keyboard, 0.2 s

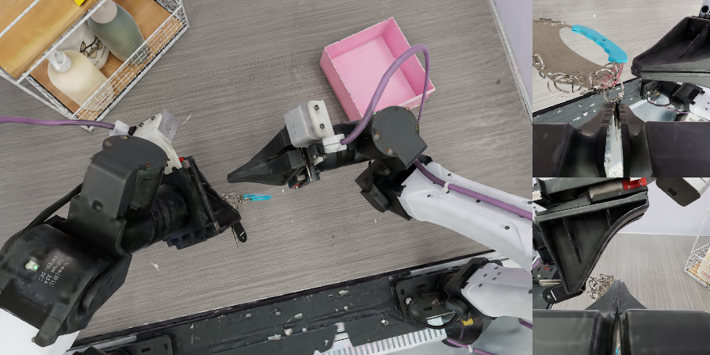R -42 523 100, -96 -12 -26, -26 -1 97, 1. L -57 537 49, 48 80 37, 79 -58 22, 6. Camera 764, 0 98 18, 100 0 0

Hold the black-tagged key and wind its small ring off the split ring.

R> x1 L> x6
